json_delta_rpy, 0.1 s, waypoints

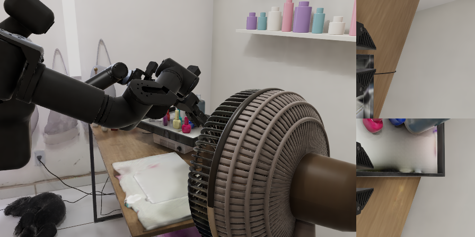R 643 65 166, 60 24 -76, 37 -93 0, 30. L 686 506 164, 76 30 -58, 37 -93 1, 30. Camera 75 -987 569, 39 87 -30, 91 -40 0

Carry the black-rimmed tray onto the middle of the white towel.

{"right": {"position": {"x": 3.5, "y": 4.1, "z": -1.2}, "rotation": {"roll": 0.1, "pitch": -0.2, "yaw": -0.1}, "grip": 0.27}, "left": {"position": {"x": 4.0, "y": 1.2, "z": -0.1}, "rotation": {"roll": 0.1, "pitch": 0.0, "yaw": -0.1}, "grip": 0.27}}
